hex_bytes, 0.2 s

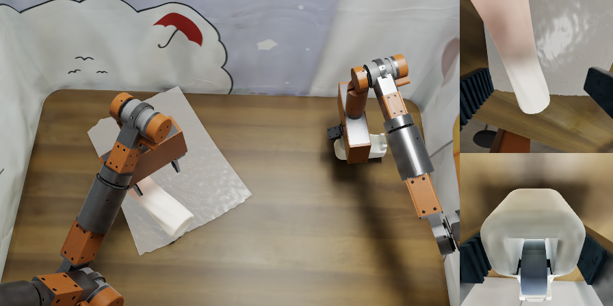R 290 993 469, 18 98 0, -4 1 100, 55. L -160 927 357, 4 100 -4, 82 -1 57, 87. Camera 1055, 0 91 41, 100 0 0

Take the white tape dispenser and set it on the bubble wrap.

8E37A4774853809A41D6271D93376F7F8899A18004
